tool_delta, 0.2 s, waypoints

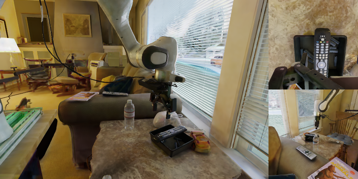R 136 295 584, 0 100 0, -54 0 84, 88. Camera 483, 1 28 96, 100 -2 0

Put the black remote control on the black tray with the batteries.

R499499502500500499500
